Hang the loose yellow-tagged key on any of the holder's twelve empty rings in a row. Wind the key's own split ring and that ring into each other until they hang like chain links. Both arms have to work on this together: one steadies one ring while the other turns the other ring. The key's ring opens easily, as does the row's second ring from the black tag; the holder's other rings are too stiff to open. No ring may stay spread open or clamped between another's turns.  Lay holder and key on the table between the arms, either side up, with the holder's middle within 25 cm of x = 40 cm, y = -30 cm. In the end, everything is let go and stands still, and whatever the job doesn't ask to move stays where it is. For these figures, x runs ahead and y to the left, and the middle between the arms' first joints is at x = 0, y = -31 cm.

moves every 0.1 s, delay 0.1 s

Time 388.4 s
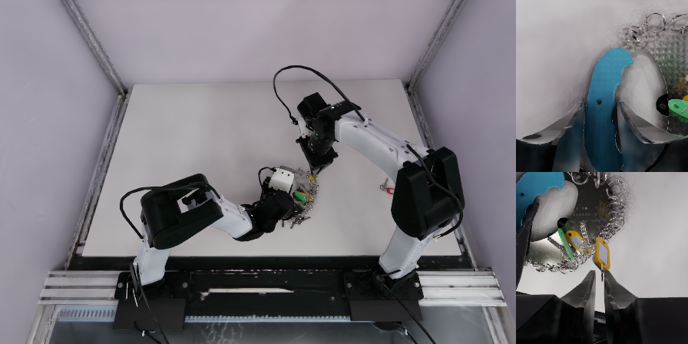C560 R535685356490598518592502540004 L509709355525540588595509469028

R496508501495503496498 L499508499498500500490
R499509504494502496498 L499508499
R501509505494501496498 L499508499
R501508507494501496498 L500507500
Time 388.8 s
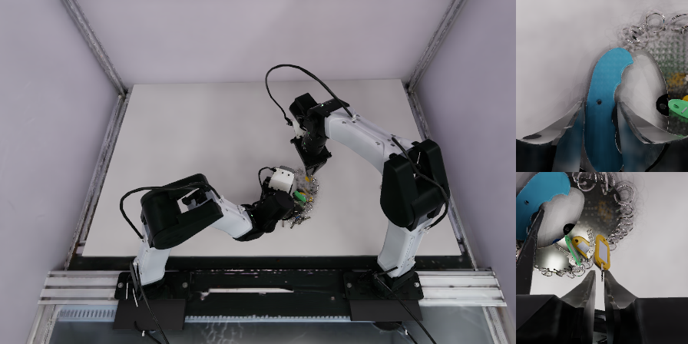C560 R532688357492599513592502538004 L509709355525540588595509469028

R502508507494500496498 L500507500
R502507507493500496498 L500507499
R502507506493500496498 L500507499
R502507507493500496498 L500507499
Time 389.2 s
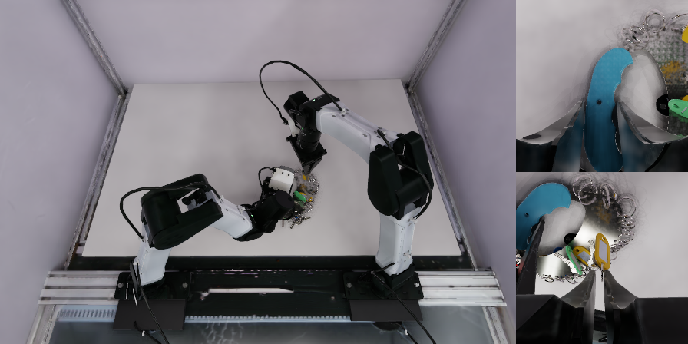C560 R530690360495600508593502538004 L509709355525540588595509469028

R503507506492500496498 L500507500
R503508505492500496498 L500507500
R505508504493500497498 L500507499
R506507501493500497498 L500507499
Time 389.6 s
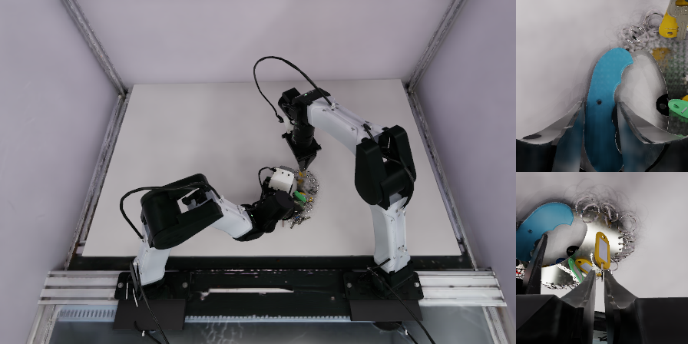C560 R528693364497600504593501538004 L509709355525540588595509469028

R507505500494500497498 L500507499
R506505501495500498498 L500507500
R506505500495500498498 L500507500
R507506499495500498498 L500507499
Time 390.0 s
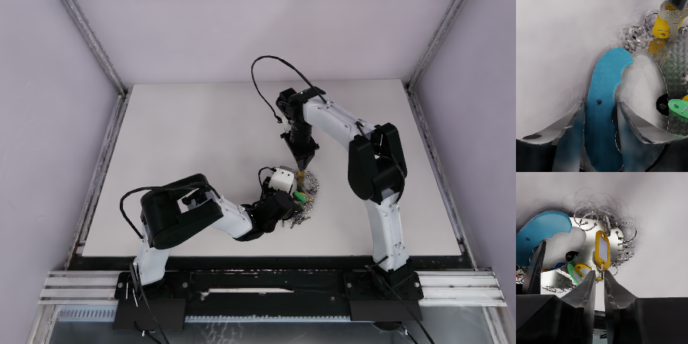C560 R528695366499600500593501537004 L509709355525540588595509469028

R507507499495500498498 L500507499
R507507498495500498498 L500507499
R507505497496499498498 L500507499
R507503498497499499498 L500507499
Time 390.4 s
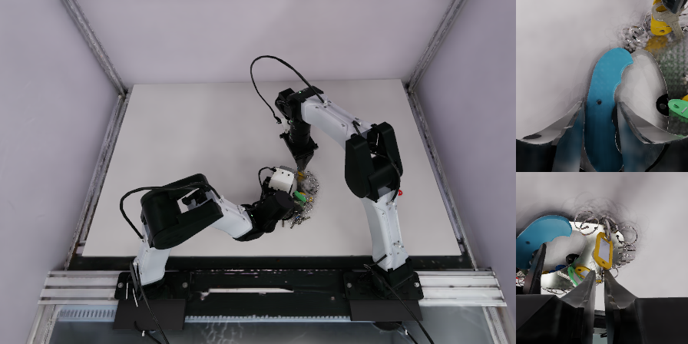C560 R528696366500600498593501537004 L509709355525540588595509469028

R507502498 L500507499
R507502498 L500507500
R508503498 L500507499
R507503498 L500507499
R505503498 L500507499
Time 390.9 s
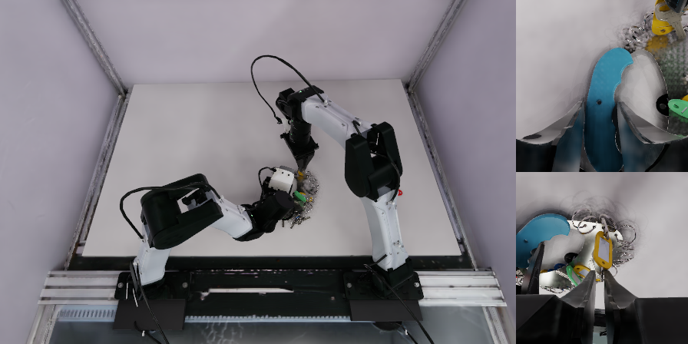C560 R529696366500600497593501537004 L509709355525540588595509469028

R502503498 L500507500
R501503498 L500507499
R500503498 L500507499
R500503499 L500507500
